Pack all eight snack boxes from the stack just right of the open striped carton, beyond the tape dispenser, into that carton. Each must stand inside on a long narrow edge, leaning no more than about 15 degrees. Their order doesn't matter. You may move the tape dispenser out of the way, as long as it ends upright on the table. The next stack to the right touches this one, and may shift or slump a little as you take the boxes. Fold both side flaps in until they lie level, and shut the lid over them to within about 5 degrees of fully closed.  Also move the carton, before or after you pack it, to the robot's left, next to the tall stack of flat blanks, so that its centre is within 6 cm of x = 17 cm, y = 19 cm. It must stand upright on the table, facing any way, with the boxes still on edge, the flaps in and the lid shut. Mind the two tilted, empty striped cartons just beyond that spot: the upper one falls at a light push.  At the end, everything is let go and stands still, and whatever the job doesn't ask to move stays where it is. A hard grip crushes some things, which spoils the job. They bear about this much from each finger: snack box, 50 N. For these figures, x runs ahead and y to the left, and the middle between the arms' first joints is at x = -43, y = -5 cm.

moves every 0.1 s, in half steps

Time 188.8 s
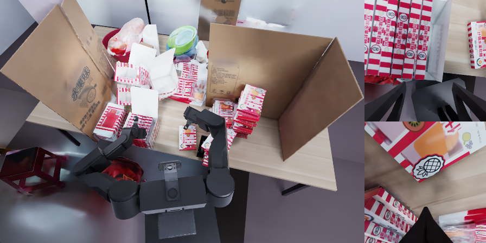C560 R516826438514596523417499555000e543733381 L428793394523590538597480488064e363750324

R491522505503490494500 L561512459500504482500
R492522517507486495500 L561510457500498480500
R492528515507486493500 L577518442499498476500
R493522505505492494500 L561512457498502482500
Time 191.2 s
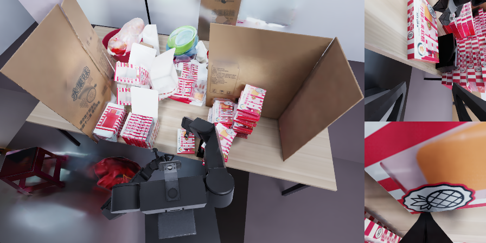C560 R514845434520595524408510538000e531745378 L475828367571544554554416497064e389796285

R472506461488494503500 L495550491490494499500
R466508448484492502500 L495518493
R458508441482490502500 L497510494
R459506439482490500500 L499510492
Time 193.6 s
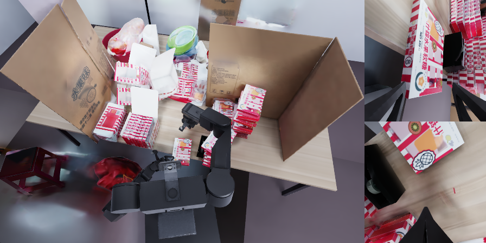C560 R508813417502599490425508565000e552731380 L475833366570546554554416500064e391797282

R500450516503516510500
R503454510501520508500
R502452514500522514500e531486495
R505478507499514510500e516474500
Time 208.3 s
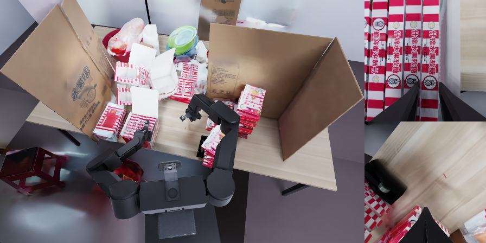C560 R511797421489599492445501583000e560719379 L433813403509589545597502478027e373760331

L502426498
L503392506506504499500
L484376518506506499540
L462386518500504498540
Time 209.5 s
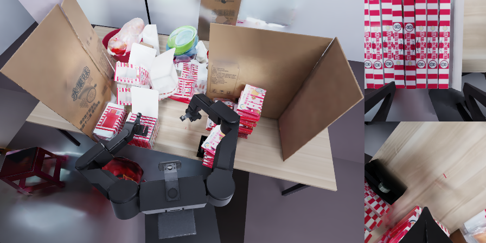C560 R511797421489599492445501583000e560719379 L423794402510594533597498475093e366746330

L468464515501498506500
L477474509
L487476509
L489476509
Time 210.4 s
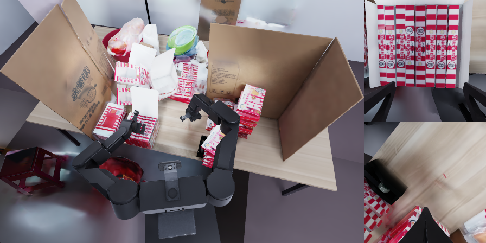C560 R511797421489599492445501583000e560719379 L419791404508594533597500477093e364741330

L502494500
L502494500
L502496500
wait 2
L525512513498502504500
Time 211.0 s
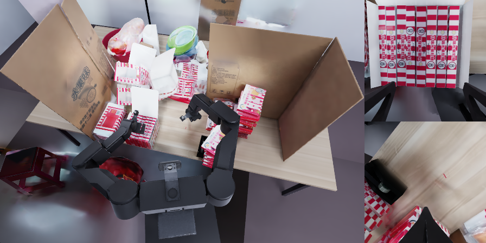C560 R511797421489599492445501583000e560719379 L419791404508594533597500477093e365742331

L545526527497500508500
L562534537497502510500
L568540536495502509500
L556540538495498511500
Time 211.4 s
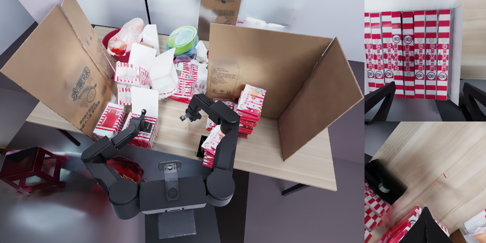C560 R511797421489599492445501583000e560719379 L429796409502595531597506476093e374744341

L550538536495498511500e562494561
L547544533497500510500e560494555
L537548532497500510500
L518558520497498506500
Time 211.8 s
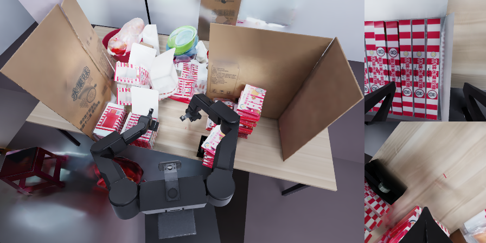C560 R511797421489599492445501583000e560719379 L437803415496595529597511476093e383744349

L507562509
L488542499
L481528494494498503500
L473510503
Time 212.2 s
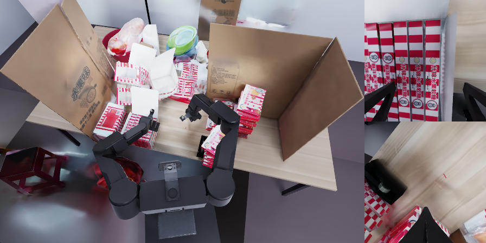C560 R511797421489599492445501583000e560719379 L436807417496596529596511475093e385745350

L457506507
L447514510498494502500
L448520512
L467536510
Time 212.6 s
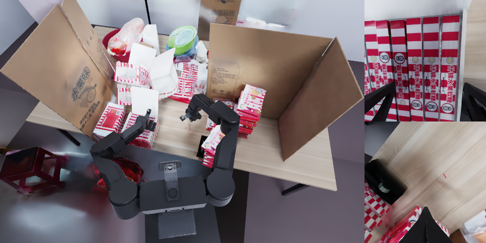C560 R511797421489599492445501583000e560719379 L430809418496596529596512475094e382745348

L475550503
L484542496
L493534489
L501522492
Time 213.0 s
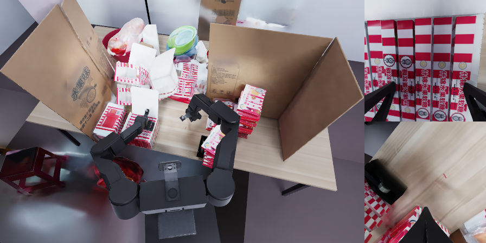C560 R511797421489599492445501583000e560719379 L427812420495595530596512477094e382746348

L501522490
L497490492
L497456492
L482440502499502494500
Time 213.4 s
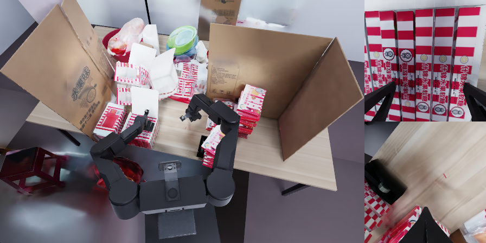C560 R511797421489599492445501583000e560719379 L426810417496597525597511477094e381745347

L462432518505504491500
L431450526505498489500
L425472526502496486500
L418486527499494490500
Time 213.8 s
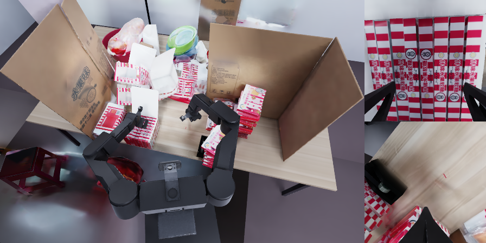C560 R511797421489599492445501583000e560719379 L417804420506597525596501474094e375741343

L413488526499494490500
L412484528499494488500
L410482530499492488500
L414492531501490490500
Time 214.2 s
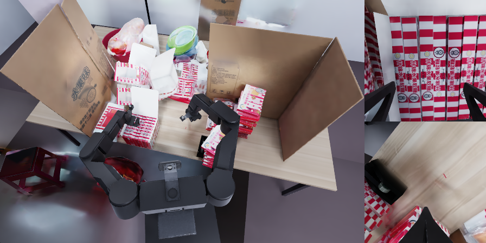C560 R511797421489599492445501583000e560719379 L404805423515596522596491473094e372739341

L420504527501492490500
L450524517501494494500
L477536511500492500500
L504526504
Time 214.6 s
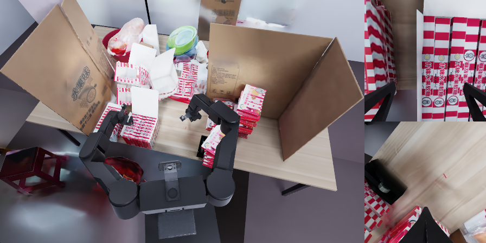C560 R511797421489599492445501583000e560719379 L394808426518596523597488478094e372739341

L516518500
L520504500
L522496498
L535494496
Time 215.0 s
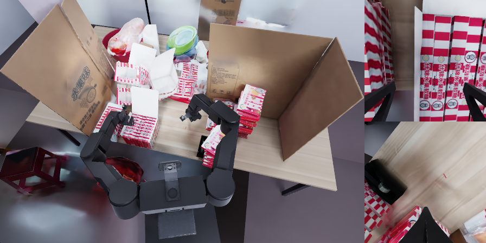C560 R511797421489599492445501583000e560719379 L395809426517596523597488480094e372740341

L549492493
L553494490502506500500
L556498488502506500500
L550510487500508498500
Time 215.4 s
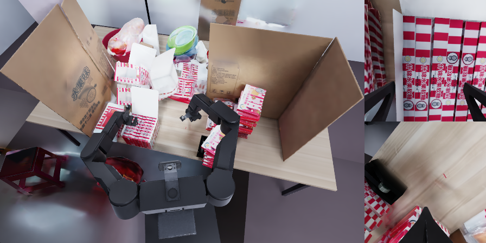C560 R511797421489599492445501583000e560719379 L402808425517596523597488479094e373741341

L541520491500506498500e510526499
L529532493e512530499
L537538496
L532524500500506498500
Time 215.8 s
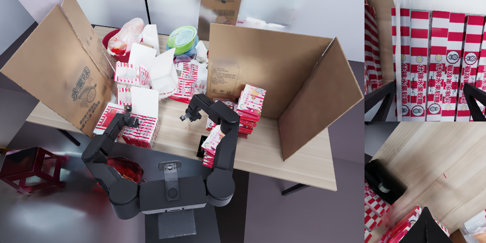C560 R511797421489599492445501583000e560719379 L403812424517596524597488480094e373744340

L535520496498506498500
L533518496498506498500
L533518496498506498500
L535488494498506498500
L535456494496506500500
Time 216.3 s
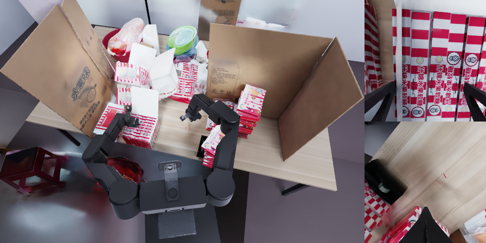C560 R511797421489599492445501583000e560719379 L403812423516596523597488481094e373744340

L540428488504508500506
L542406489514508502505
L547394477522508504500
L544392471525504507500
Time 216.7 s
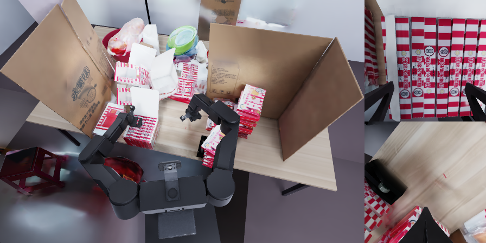C560 R511797421489599492445501583000e560719379 L411800418514595527598492479098e370742337

L555396458527506509500
L565398455527506509500
L548426471520508504500
L521456492512508501500
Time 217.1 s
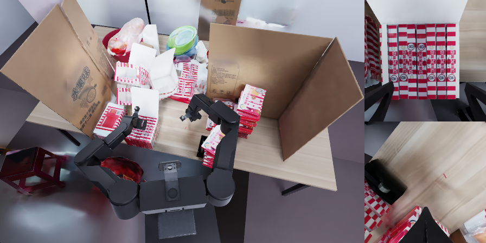C560 R511797421489599492445501583000e560719379 L422788411511592538597498476098e366740334

L492476503
L485480506
L485480506
L485480506
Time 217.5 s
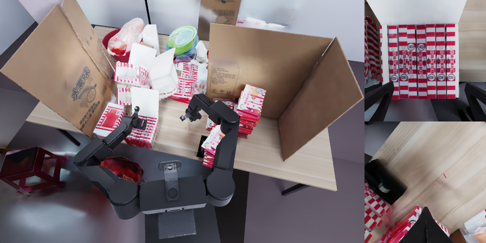C560 R511797421489599492445501583000e560719379 L421787411511592538597498477098e366739334

L489482505
L498490502
L502494500
hold
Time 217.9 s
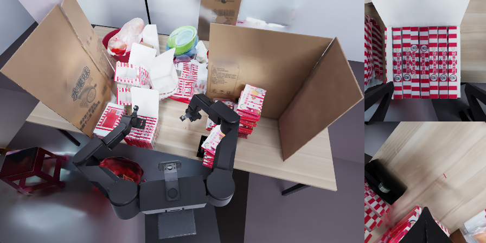C560 R511797421489599492445501583000e560719379 L420786411510591540597499477098e366738334

hold
hold
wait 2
L484522514492500497496
L471544527487502494500
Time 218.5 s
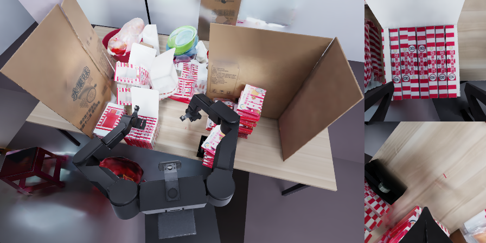C560 R511797421489599492445501583000e560719379 L420787412512592538596498473096e366738334

L453562541483494494500
L466546530487492494500
L479550528487494494500
L479560530485500492500
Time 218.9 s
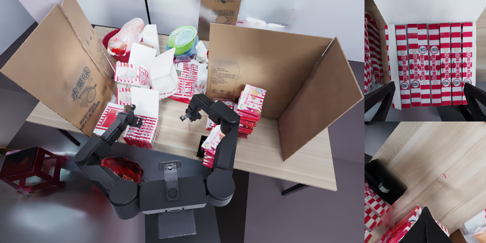C560 R511797421489599492445501583000e560719379 L413794418515594530596493474095e367739335

L468570539483496492500
L469576529485492494500
L480580518488492497500
L496572504490496497500
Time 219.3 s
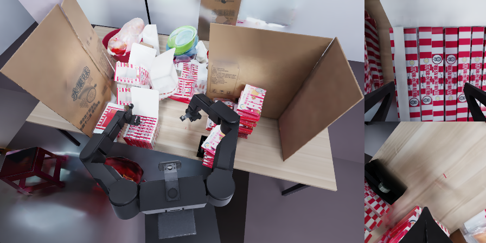C560 R511797421489599492445501583000e560719379 L407804424517595526596489476095e372741340

L505570492492498497500
L507566489492498497500
L507564489492498499500
L509548493494500499500
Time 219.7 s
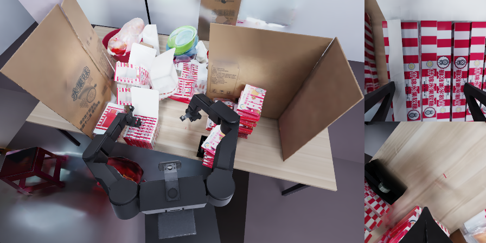C560 R511797421489599492445501583000e560719379 L407811424518595525596488476095e373744341

L511534491494500499500
L509528491
L509528489
L509496489
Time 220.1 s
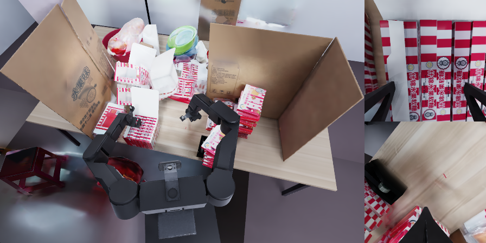C560 R511797421489599492445501583000e560719379 L407811424517595524597488477095e374744341

L509466489
L519434488502502500505
L523414489510502501505e472484477
L535404478520502502500e465486468
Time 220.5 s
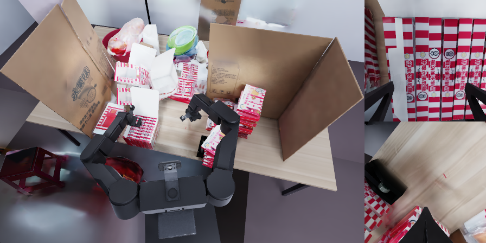C560 R511797421489599492445501583000e560719379 L409802421514596525597491479098e371742338

L550410463524502505500
L564418447523508509500
L570420445521510506500
L551452461512510501500
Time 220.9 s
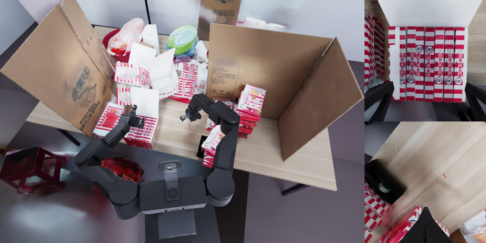C560 R511797421489599492445501583000e560719379 L419787413510592539598499478098e366740334

L524480483506508501500
L500494498
L494498499
L496496500
L496496500
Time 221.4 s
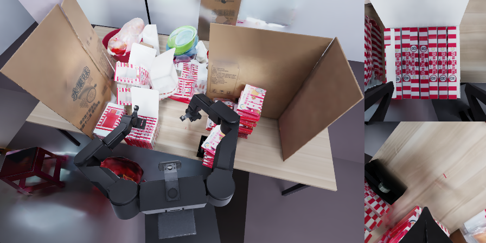C560 R511797421489599492445501583000e560719379 L420786412510591540597499476098e366740333

L498496500
hold
hold
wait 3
L516496522510488501500
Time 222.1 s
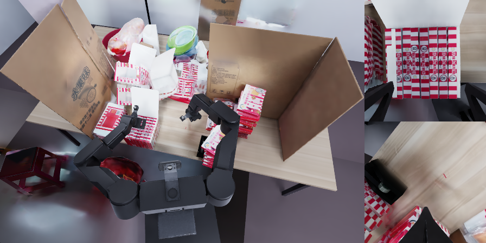C560 R511797421489599492445501583000e560719379 L419785412508591542598501480098e367740334

L534490542520476502500
L565492550522478500500
L583496552520482500500
L569496552520478500500
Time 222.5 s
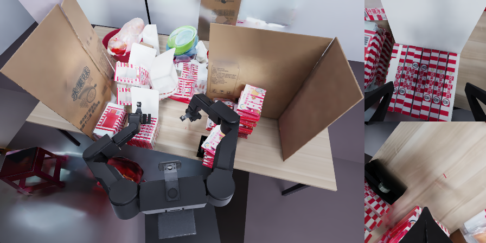C560 R511797421489599492445501583000e560719379 L427782422496582557600505499098e376744343

L556494555522474500500
L550498556520472502500
L554500554518474502500
L554500556520474502500
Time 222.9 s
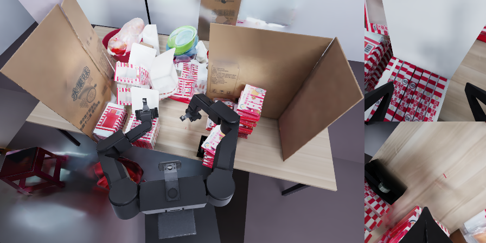C560 R511797421489599492445501583000e560719379 L436779432483571568598505520098e391747353

L550500556520472502500
L548504556518470504500
L548502556520470504500
L542504555518472504500e610532524
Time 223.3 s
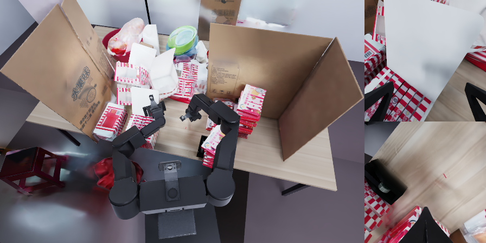C560 R511797421489599492445501583000e560719379 L445776444467556575592502539098e409750361

L532512552514474502500e607536514
L507548547502480496500
L485576541492486497500
L461578540490488497500
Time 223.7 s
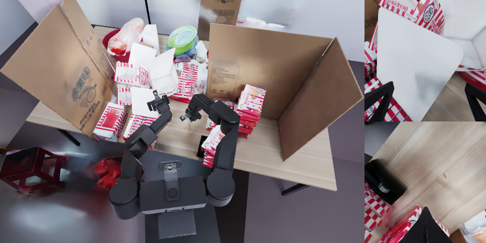C560 R511797421489599492445501583000e560719379 L446776455459549577588499547098e423754363

L455576541490492497500
L476562519490494497500
L483544488490494497500
L487528474494500497500
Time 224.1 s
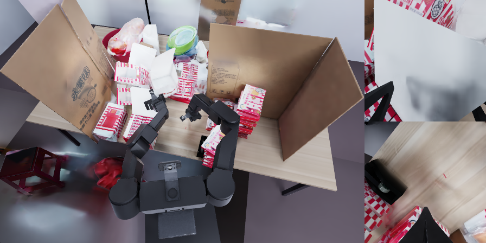C560 R511797421489599492445501583000e560719379 L440782459458551575587499550099e423755363

L483512458492504495500
L474500447488506497500
L474486441490510497500
L477480433488510497500
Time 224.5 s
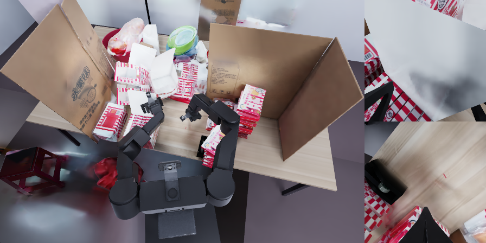C560 R511797421489599492445501583000e560719379 L437780449463559572589500546099e411754360

L485482450492508497500
L487482452496510498500
L493480441492510495500
L487478440494510497500e444496476
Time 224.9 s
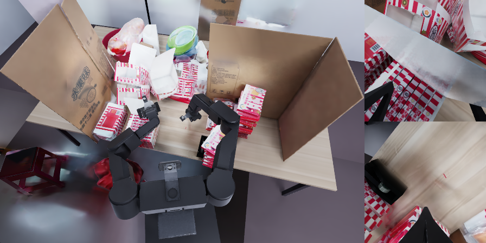C560 R511797421489599492445501583000e560719379 L433778437468565569591501541099e399752356

L486480442496510498500e449500472
L489498432491510491500
L486508426489510495500
L482516426488510497500
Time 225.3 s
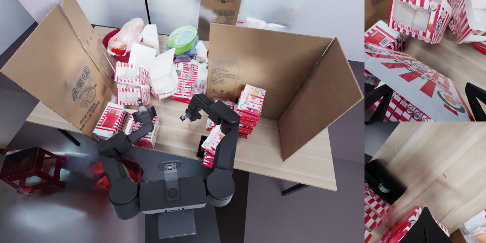C560 R511797421489599492445501583000e560719379 L430774425474569567593500536099e388749351

L482518428490510497500
L480520425491508495500
L482536424490506497500
L486544426494506497500
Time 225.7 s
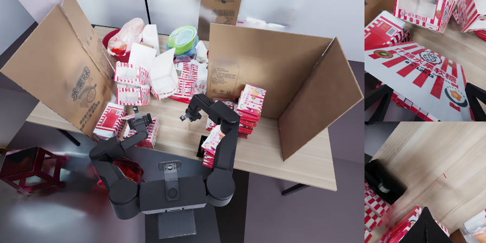C560 R511797421489599492445501583000e560719379 L425776412478572566595499532099e379749343

L488550428492506497500
L488556430494504499500
L487556438
L493564439494502497500
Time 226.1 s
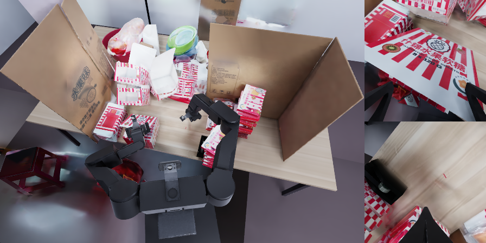C560 R511797421489599492445501583000e560719379 L421785401479573565595500531099e374755335

L492572445494500497500
L489570454
L491566459494500497500
L490572461492500497500
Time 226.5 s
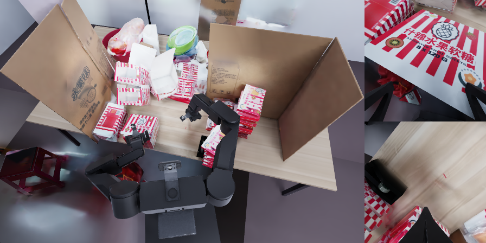C560 R511797421489599492445501583000e560719379 L419796394479572566595500530099e372764325

L490572467
L492568467494498497500e511562439
L493564475492496499500e514556445
L494562485496494498500
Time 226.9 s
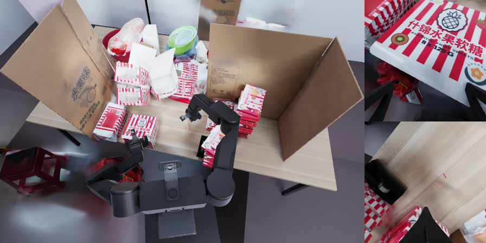C560 R511797421489599492445501583000e560719379 L417804390480572566596500529099e372772315

L503566490494496497500
L504570484490498497500
L501548490494498497500
L501532490494496497500
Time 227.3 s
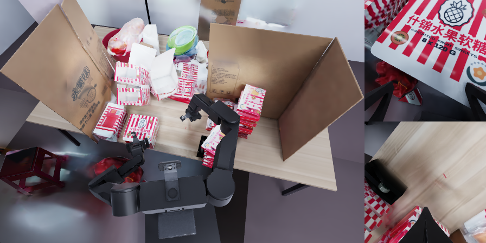C560 R511797421489599492445501583000e560719379 L417811389480572566596500530099e374776311

L511492475494498497500
L517460458
L527432461498508498500
L517418472502510498500e480468514
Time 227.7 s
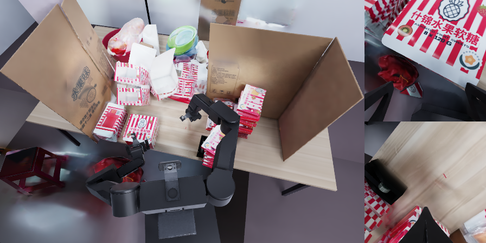C560 R511797421489599492445501583000e560719379 L419803382480575563595501530099e371772314

L508426485496518498500e474468501
L507442493489524495500
L487432513492526499500
L485430523490532497500
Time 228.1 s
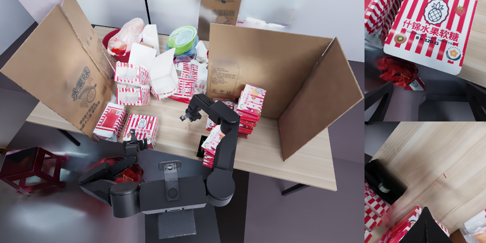C560 R511797421489599492445501583000e560719379 L420793380494582557600501509099e365763314

L481432526490532499500
L475432525490530499500e458422493
L479456522496514500500e474448499
L478480516
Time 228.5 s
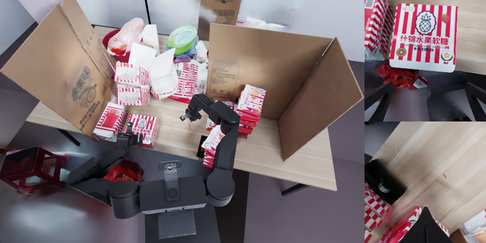C560 R511797421489599492445501583000e560719379 L418781383504584554600501491099e358751312

L498508504
L500512502
L500512502
L500512502
L502510502
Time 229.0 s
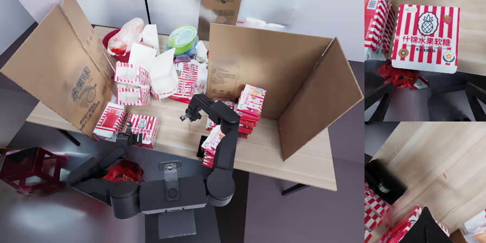C560 R511797421489599492445501583000e560719379 L417781384503584554600501492099e358751312

L504506500
L504506500
L502504498
L500504498
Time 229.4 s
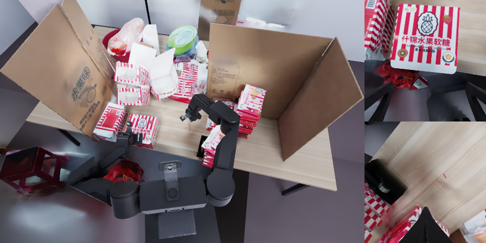C560 R511797421489599492445501583000e560719379 L417781384504584554600501492099e358751313

L500504498
hold
hold
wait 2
R500500500500500500540
